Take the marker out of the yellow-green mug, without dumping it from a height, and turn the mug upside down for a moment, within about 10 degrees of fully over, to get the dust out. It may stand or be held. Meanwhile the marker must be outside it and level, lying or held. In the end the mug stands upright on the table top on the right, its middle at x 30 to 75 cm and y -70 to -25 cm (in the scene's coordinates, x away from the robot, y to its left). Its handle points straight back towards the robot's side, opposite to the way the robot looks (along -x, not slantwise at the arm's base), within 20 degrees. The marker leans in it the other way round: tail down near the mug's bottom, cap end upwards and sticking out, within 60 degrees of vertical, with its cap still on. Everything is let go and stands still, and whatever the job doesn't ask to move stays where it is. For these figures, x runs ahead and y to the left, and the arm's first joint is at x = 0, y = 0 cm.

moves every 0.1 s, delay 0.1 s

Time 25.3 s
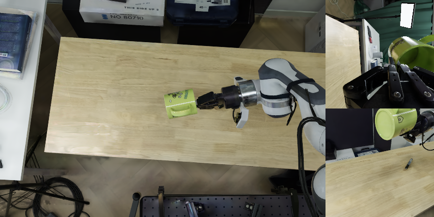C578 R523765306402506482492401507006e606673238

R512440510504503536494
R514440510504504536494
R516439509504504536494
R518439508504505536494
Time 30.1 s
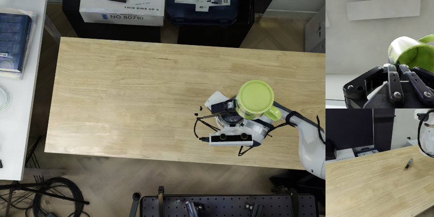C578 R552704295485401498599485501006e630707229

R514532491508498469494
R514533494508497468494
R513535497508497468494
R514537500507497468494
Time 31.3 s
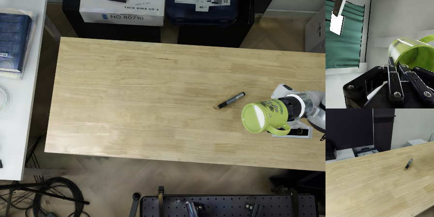C578 R573730292418449475555418487006e629689222

R532548516508499471494
R534549517508499472494
R536550517509500472494
R538551518510500472494
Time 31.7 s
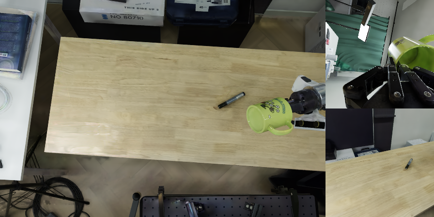C578 R582739295408476469531407480006e627688224

R540552518510500473494
R541552518511500473494
R542552519511500473494
R543553519512499474494
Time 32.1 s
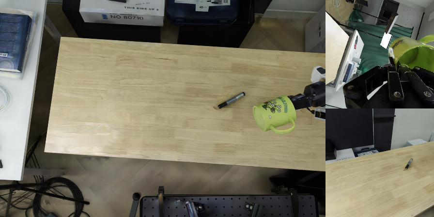C578 R592748299406505466506405470006e625687228

R544552518512499474494
R544552518512499474494
R545552518511499474494
R545552517511499474494
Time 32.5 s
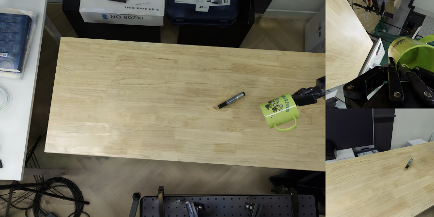C578 R602758304412533466483411457006e622685230

R545552516512499474494
R545551515512498475494
R545551513512498475494
R543551511512497475494
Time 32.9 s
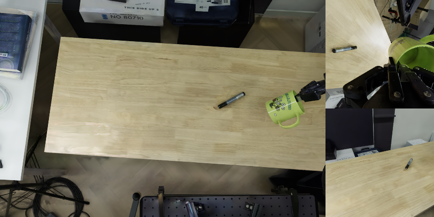C578 R614768312427561471461427444006e618681232

R541551509511497474494
R539550507511497474494
R537549505511497474494
R536548503511496474494
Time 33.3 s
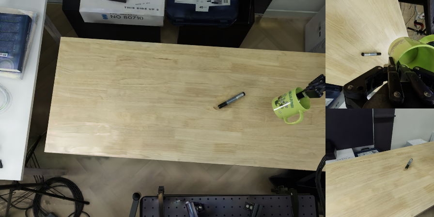C578 R624776317443579477448444436006e615677232

R535547501511496474494
R533546500511495475494
R531546500512495475494
R530548501512495475494
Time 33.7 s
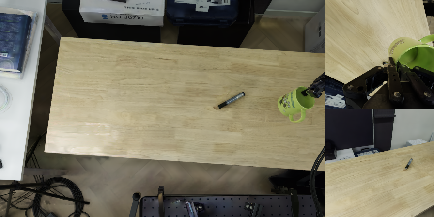C578 R633785321466593486439467428006e612671231

R530550501512495474494
R525554500510496478494
R519556500508498482494
R514554500506499486494
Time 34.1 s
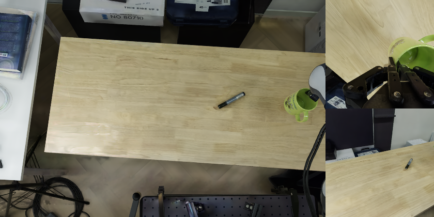C578 R641796323490599495439490421006e609669232

R508551500504500492494
R504548501503501496494
R501546502503501498494
R501541502502502499494
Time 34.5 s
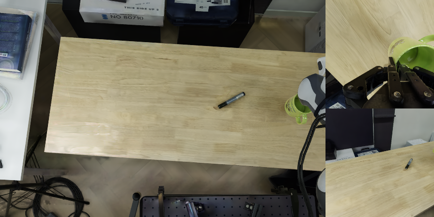C578 R644804323499600498440498420006e608670234

R500539502
R500536502
R501535503
R501534504
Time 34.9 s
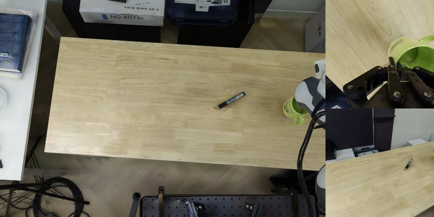C578 R644809322499600498440498420006e609673235

R502535504
R502535505
R502533505
R501531506
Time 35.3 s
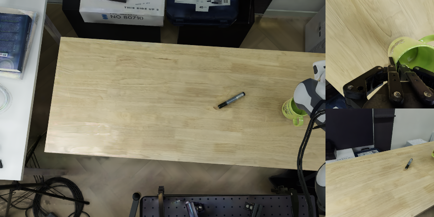C578 R644811322500600498440498420006e609674236

R501528505
R501526505
R501526505
R502525505
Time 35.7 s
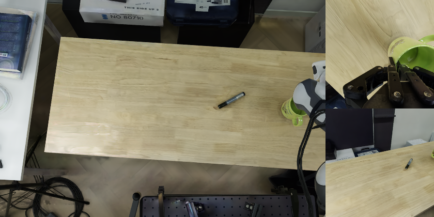C578 R644812323500600498440498420006e610675237

R500524503
R499520501
R498514500
R499505500
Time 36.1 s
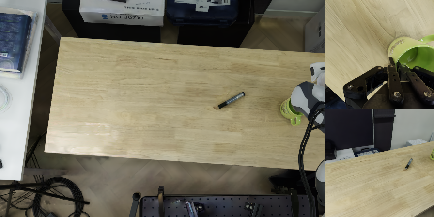C578 R644817324500600500439500421006e611678238

R498503499
R498504498
R498504498
R498503498
R498503498
R498503498
R499502499500500501531
R500500500500500501531
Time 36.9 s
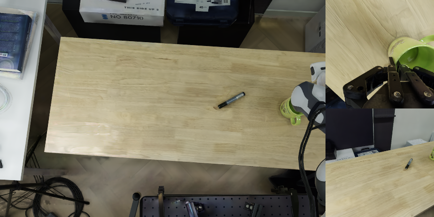C578 R644818324500600500439500421007e611679238

R500482500500499500529
R501462502500498500520
R501438501499494499510
R501420497498490498500
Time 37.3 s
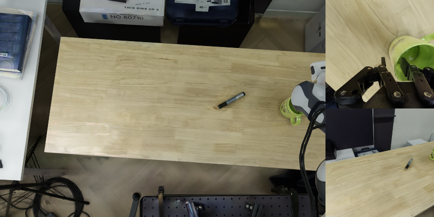C578 R644816325500600501439501421036e611678237

R485420491496483496500
R468429485494478495500
R452451479494477495500
R445470476494478494500
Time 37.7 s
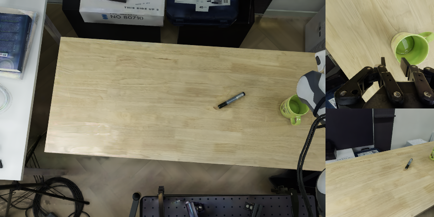C578 R642797329504600501450503414037e606669234

R445482474494480494500
R462487476495485496500
R464488479497486496512
R465488482498486495512
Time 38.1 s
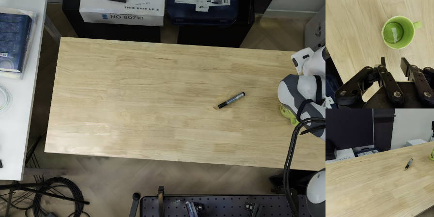C578 R625794326509600497466500406039e599661233

R459489482498484494509
R466489484499487495500
R464489484499488495500
R463489484500488495500
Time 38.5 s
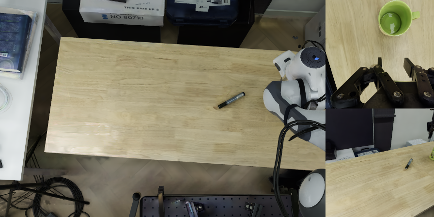C578 R615795325512599497478499402049e595659233

R459491484500487494500
R468490485500490495500
R466491485500490495500
R465491485500489495500
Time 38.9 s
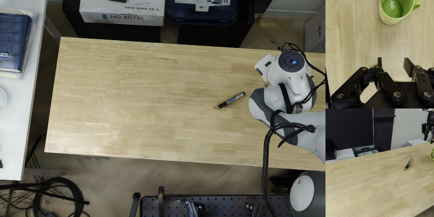C578 R604796324516599498490499400049e590657234

R460493485500488494500
R469491486500491495500
R468493486501490495500
R467494486501489494500
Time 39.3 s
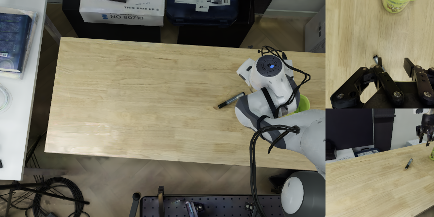C578 R592798322519598499501499400049e586656235

R463497486501487494500
R472495486501490495500
R471497487502489495500
R471500488502488494500
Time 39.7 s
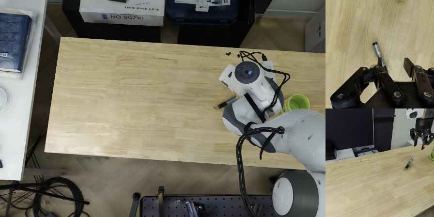C578 R580800321523597502514499401049e582656236

R467504488502486493500
R476501489501490495500
R477507491502489495500
R481512493502489495500
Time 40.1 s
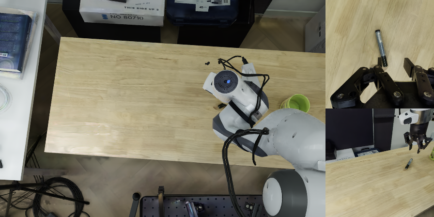C578 R570803319527596507526500404049e577656238

R481516493502488496500
R482516493501490497500
R488514494501492497500
R495511497501493497500
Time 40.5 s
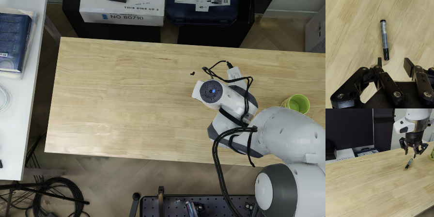C578 R563809318530595512538500407049e575658242

R499509499502494498500
R501507501502496498500
R501505502502497498500
R500504503502497498500
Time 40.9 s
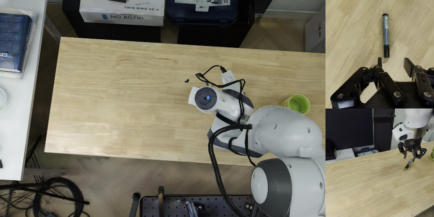C578 R562814316531594514544499410049e573661244

R500504503502497499500
R500504503501497499500
R501501503
R502498504
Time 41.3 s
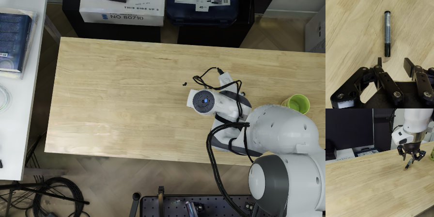C578 R561816316531594515546499411049e573662246

R502496504
R503494504
R503494503
R503494503
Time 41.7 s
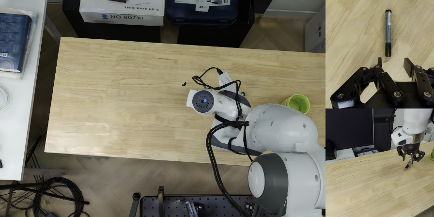C578 R560817317531594515547499412049e573663247

R503494502
R502494501
R502495500
R502495499
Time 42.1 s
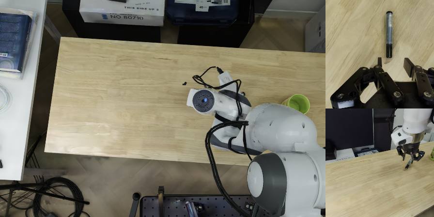C578 R561817318531594516547500412049e573663247

R501496498
R501497497
R500498496
R500499496
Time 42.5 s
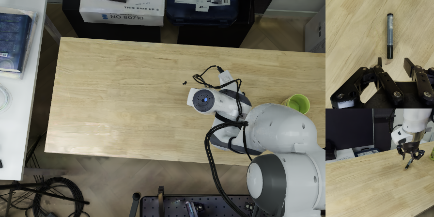C578 R561815318532593517547500412049e572662246

R500500496
R500500497
R500500498
hold
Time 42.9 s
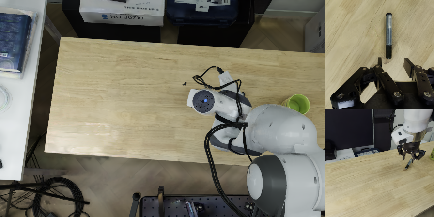C578 R561815317532593517547500412049e572662246

hold
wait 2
R505514503500499500500
R510527506
R510536508500498500500
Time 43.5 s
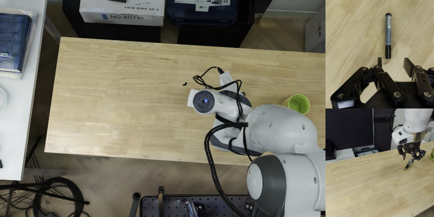C578 R562816317532593517547500412049e572663246

R508542510
R503541511
R499537512
R497530512
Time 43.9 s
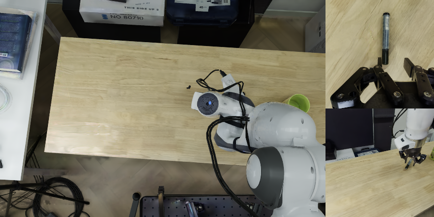C578 R566823317532593516549498413049e573667250

R496525512
R497521511
R497518510
R498516509
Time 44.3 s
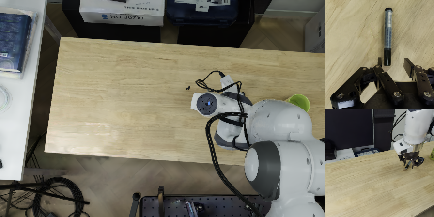C578 R566828317532593516549498413049e574671253

R498515509
R498514509
R497513508
R497512508502500501460
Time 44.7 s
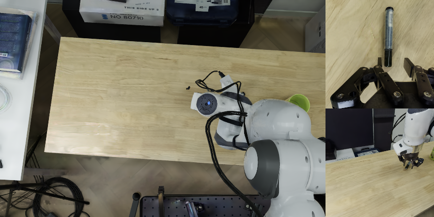C578 R566829318532593516549498413049e574672254

R497511508502500501460
R498511508502500500460
R498511507501500500464
R498510506501500500474
